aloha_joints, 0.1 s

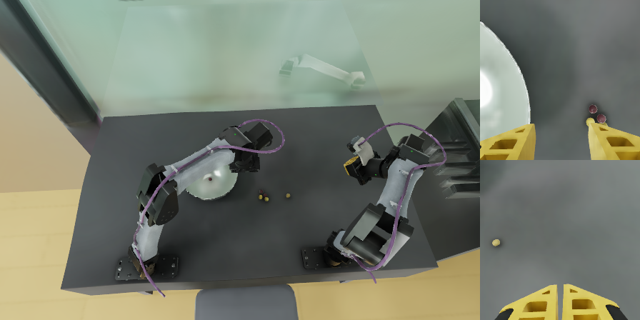R joints -39 73 63 -70 -43 -75, 248 -367 194, 53 45 -72, 65 -76 0, 0. L joints -53 117 108 -67 -10 -50, 292 -33 140, 28 -9 -96, -5 -100 8, 33. Camera -183 10 986, 51 -3 -86, -6 -100 0
[-0.927, 2.048, 1.889, -1.165, -0.169, -0.865, 0.36, -0.680, 1.276, 1.105, -1.226, -0.746, -1.313, 0.00]

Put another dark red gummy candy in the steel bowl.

[-1.070, 2.270, 2.083, -1.272, -0.230, -1.092, 0.36, -0.680, 1.276, 1.105, -1.226, -0.746, -1.313, 0.00]
